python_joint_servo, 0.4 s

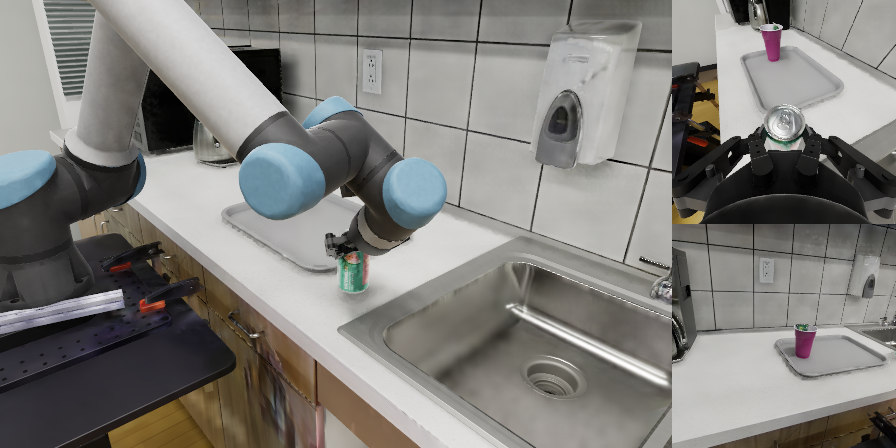R joints -246 -61 101 -91 -56 -145, 430 -306 92, 31 70 -64, 91 -41 -1, 54. Camera -69 -855 467, 59 70 -40, 77 -64 0
arm.servo_j([-4.302, -1.068, 1.770, -1.591, -0.973, -2.529])
arm.gripper.move(0.054)

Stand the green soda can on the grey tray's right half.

arm.servo_j([-4.107, -1.164, 1.858, -1.705, -0.861, -2.335])
arm.gripper.move(0.014)
